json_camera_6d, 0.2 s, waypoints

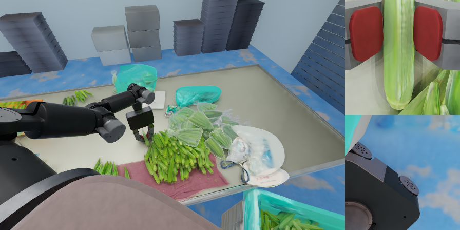R 565 706 430, 1 66 75, 13 74 -66, 106. L -181 159 1012, 1 67 74, 92 -29 25, 19. Base. Head 30 48. Camera 862, -1 -67 -74
{"right": {"position": [0.565, 0.706, 0.430], "rotation": [0.992, -0.098, 0.078, 0.125, 0.741, -0.659], "gripper": 0.106}, "left": {"position": [-0.181, 0.159, 1.012], "rotation": [-0.385, -0.680, 0.624, 0.923, -0.290, 0.253], "gripper": 0.019}, "base": [0.000, 0.000, 0.000], "head": [0.526, 0.839]}

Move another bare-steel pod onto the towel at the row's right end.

{"right": {"position": [0.564, 0.707, 0.431], "rotation": [0.993, -0.096, 0.071, 0.119, 0.739, -0.664], "gripper": 0.106}, "left": {"position": [-0.196, 0.148, 1.015], "rotation": [-0.388, -0.688, 0.613, 0.921, -0.294, 0.254], "gripper": 0.018}, "base": [0.000, 0.000, 0.000], "head": [0.522, 0.837]}
